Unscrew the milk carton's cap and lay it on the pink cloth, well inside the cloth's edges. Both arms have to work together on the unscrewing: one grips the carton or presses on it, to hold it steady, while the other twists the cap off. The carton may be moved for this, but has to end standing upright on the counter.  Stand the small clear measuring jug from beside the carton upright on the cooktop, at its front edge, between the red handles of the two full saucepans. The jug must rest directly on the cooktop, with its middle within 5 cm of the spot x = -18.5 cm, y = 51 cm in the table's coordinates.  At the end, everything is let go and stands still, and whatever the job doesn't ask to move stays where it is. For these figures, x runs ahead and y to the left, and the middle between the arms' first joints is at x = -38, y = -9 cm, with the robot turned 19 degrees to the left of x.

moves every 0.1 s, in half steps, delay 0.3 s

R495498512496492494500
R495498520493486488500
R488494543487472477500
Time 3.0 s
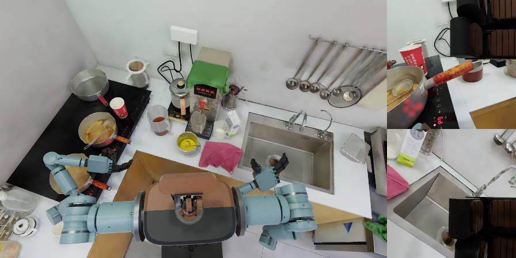C562 R599778350492561579400496493145e598774272 L389779359494539592600501506147e363763293

R481490563480460467500e562492499
R480486571480454463500e578486504
R480488571478454463500
R480486573478452463500
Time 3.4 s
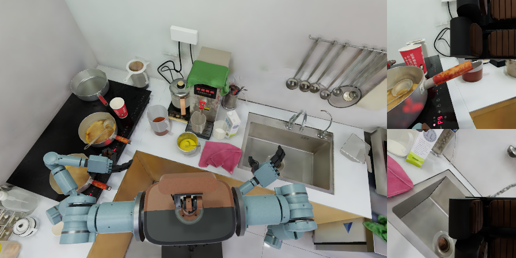C562 R595777358487568572403508475144e605774274 L389779359494539592600501506147e363763293

R480486575478452463500
R482488573478452461495
R484488571480452461495
R487492569480452461500
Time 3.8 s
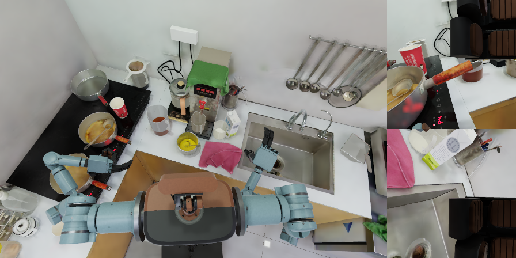C562 R589774374485583554424525440144e624769278 L389779359494539592600501506147e363763293

R487494569480454463500
R480500591482458465500
R472506615484460467500
R470514617484462467500
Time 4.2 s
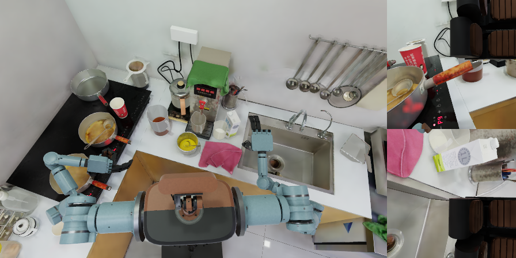C562 R583773389493594534462529412139e641757289 L389779359494539592600501506147e363763293

R474522613486462467500
R484516583491472476500
R501504560497486480500
R499500528498494490500
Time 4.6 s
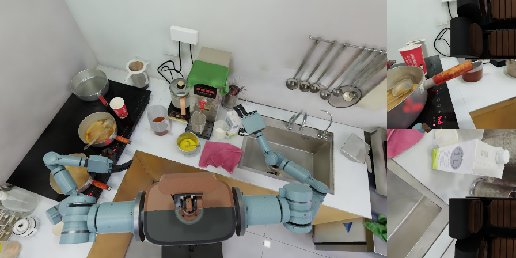C562 R574777411507598519499519402139e645746307 L389779359494539592600501506147e363763293

R505496512
hold
R504500502
hold
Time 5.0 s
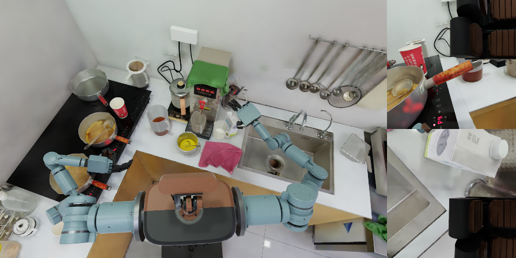C562 R573779421516597517511516402139e643738320 L389779359494539592600501506147e363763293

hold
R496498506
R490496509
R483512511
R483526511
R490538508
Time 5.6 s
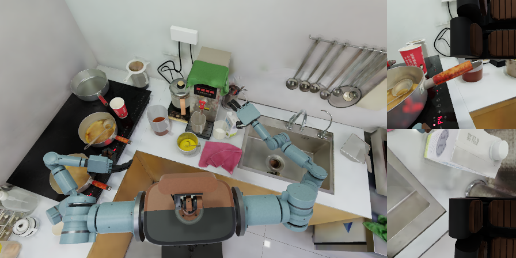C562 R572779421516597517511515402139e642738321 L389779359494539592600501506147e363763293

R498544504
R500542504500500500485
R500536506500500500485
R500526506500500500490
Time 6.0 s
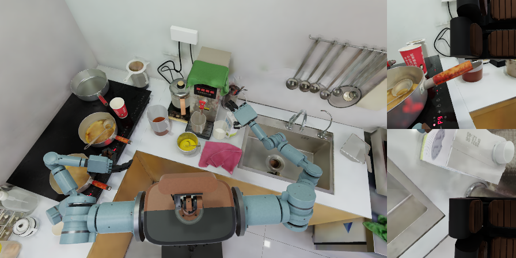C562 R570785423516597517511516402139e638740323 L389779359494539592600501506147e363763293

R500516504500500500493
R500506502500500498460
R500502500500500500460
R500500500500500500460
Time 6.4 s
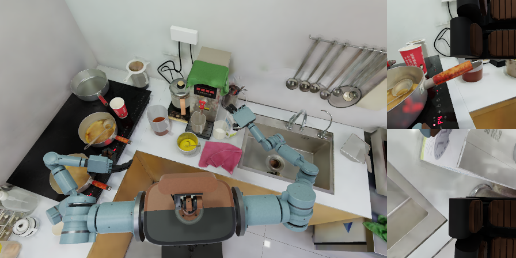C562 R570792424515597517511515402118e635741325 L389779359494539592600501506147e363763293

R502500500500500500460
R502500500500500500460
R502500502500500500460
R500500500500500500460
